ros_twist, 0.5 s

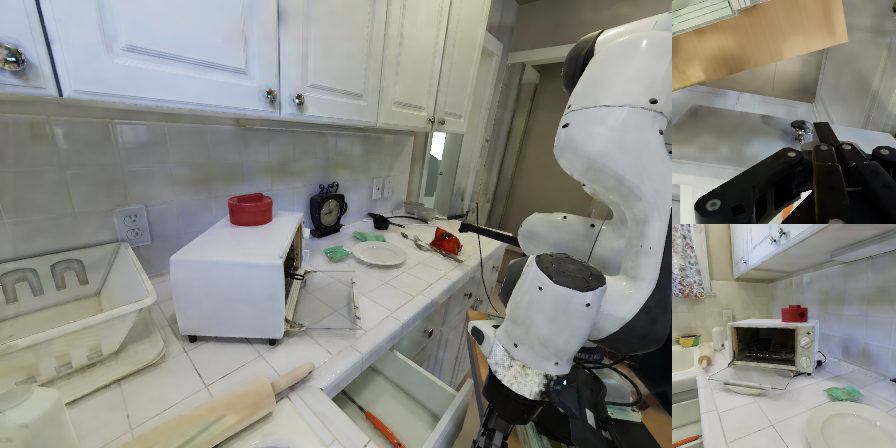R 177 253 -38, 7 -2 -100, 28 96 0, 0. Camera 333 632 447, 29 -90 -32, -94 -32 5

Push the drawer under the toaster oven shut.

twist: {linear: {x: -0.004, y: -0.001, z: -0.130}, angular: {x: 0.00, y: 0.00, z: 0.00}}
gripper: {position: 0.000}
